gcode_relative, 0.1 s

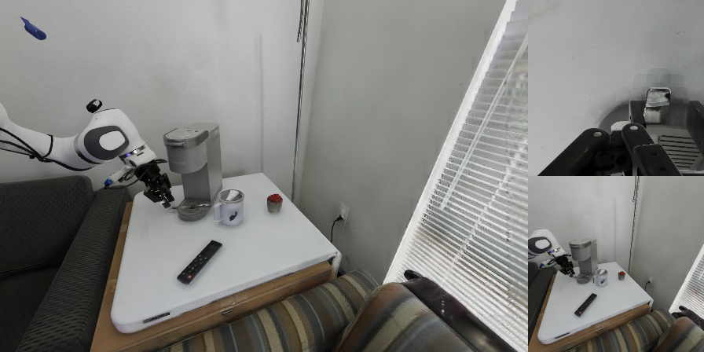R 702 271 53, 21 -31 -93, 82 57 0, 37. Camera 338 -370 500, 76 48 -45, 55 -83 3

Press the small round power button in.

G91 G1 X-9.7 Y3.2 Z14.2 A0.0 B0.0 C0.0 S36.4
